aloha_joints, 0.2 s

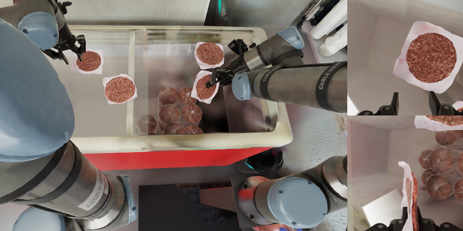R joints -80 -105 -133 -26 128 10, 429 -189 36, -3 62 -78, 2 -78 -62, 12. L joints -75 -103 -111 -56 91 1, 537 316 81, 0 1 -100, 25 -97 -1, 45. Camera 56 41 722, 35 -10 -93, -10 -99 7
[-1.302, -1.802, -1.939, -0.971, 1.587, 0.016, 0.51, -1.388, -1.834, -2.316, -0.457, 2.231, 0.180, 0.14]

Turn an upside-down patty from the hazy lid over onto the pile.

[-1.302, -1.802, -1.940, -0.971, 1.587, 0.015, 0.50, -1.195, -1.704, -2.295, -0.576, 1.949, 0.362, 0.14]
